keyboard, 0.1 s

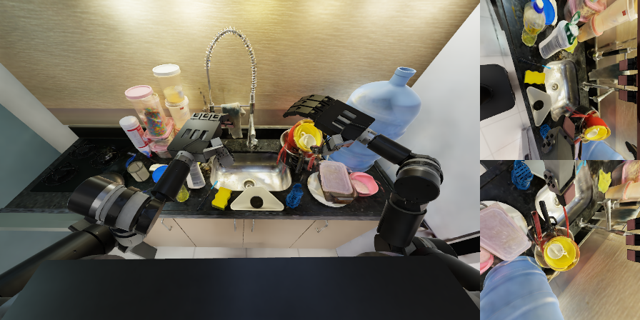R 288 411 482, -83 55 10, 11 -2 99, 117, tips -37 85 166, 70 211 227, 66 238 202, 65 257 170. L -55 394 386, 91 28 31, 39 -32 -86, 117, tips -33 -92 164, 54 -218 212, 49 -244 186, 46 -262 153. Base. Camera 724, 0 75 67, 100 0 0

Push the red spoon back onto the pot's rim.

B 5 0 0.0
